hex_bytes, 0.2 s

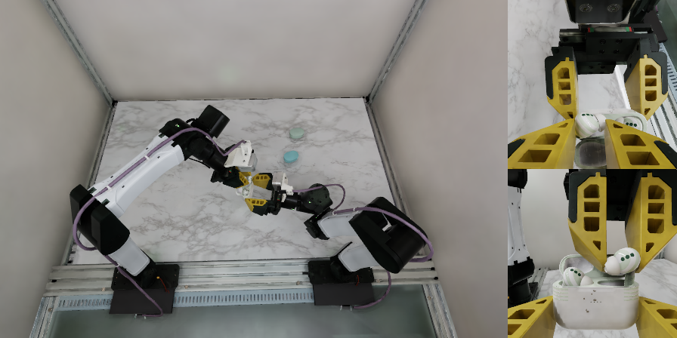R -4 723 341, -98 -13 17, 16 2 99, 58. L -12 690 361, 70 68 -19, -21 -6 -98, 20. Camera 938, 1 87 50, 100 -1 0

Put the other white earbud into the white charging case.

7F67FE80280D7F8811D0C7D37F783A7FA809801D61
